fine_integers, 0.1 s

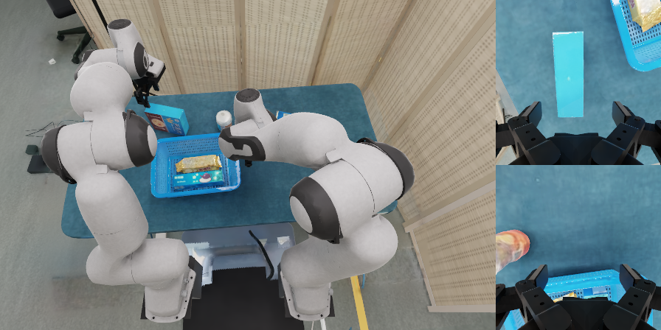R 418 -45 161, -4 -1 -100, -100 2 4, 85. L 651 343 233, 0 1 -100, -96 26 0, 85. Camera -120 -35 1100, 47 -1 -89, -1 -100 0
41789,-4511,16073,21735,-22200,-284,8456,65062,34270,23275,-19043,24916,34,8497

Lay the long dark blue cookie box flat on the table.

42908,-9191,16509,21591,-22794,-37,8454,65041,34260,23268,-19049,24922,47,8500
